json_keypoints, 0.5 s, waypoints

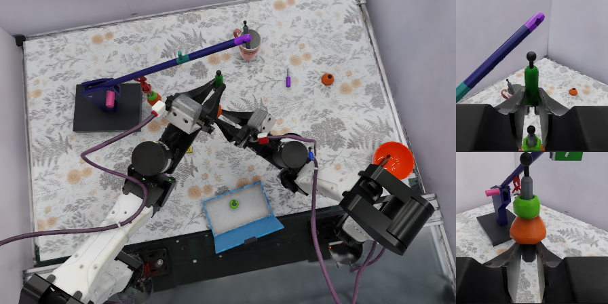R 336 -2 203, 67 70 25, 72 -69 1, 18. L 357 -10 323, 70 -68 22, -70 -71 0, 14. Camera 116 9 883, 18 -3 -98, -18 -98 0
{"right": {"points": [255.3, -86.2, 173.1, 322.1, 10.9, 202.4, 349.2, -15.2, 202.8]}, "left": {"points": [273.6, 71.9, 297.4, 345.3, -22.4, 323.3, 369.4, 2.2, 323.4]}}

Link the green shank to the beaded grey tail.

{"right": {"points": [256.3, -86.0, 174.1, 330.3, 3.6, 205.5, 344.6, -10.4, 205.6]}, "left": {"points": [273.6, 71.9, 297.7, 350.2, -17.1, 324.0, 364.2, -2.9, 324.1]}}
